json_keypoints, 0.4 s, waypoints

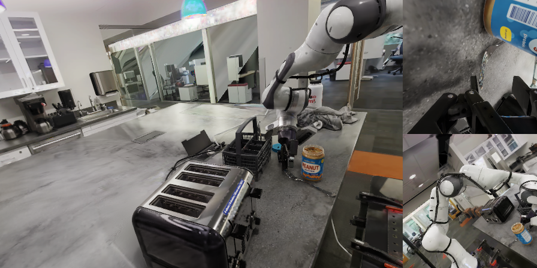R 452 -169 40, -26 73 -63, -56 42 71, 47. Camera 222 571 502, 62 -70 -35, -77 -62 -14
{"arm": {"points": [483.5, -256.4, 116.2, 471.0, -182.9, 16.3, 433.2, -154.8, 64.5]}}

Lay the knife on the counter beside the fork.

{"arm": {"points": [475.8, -316.8, 219.8, 486.4, -246.9, 117.1, 453.2, -209.1, 161.4]}}
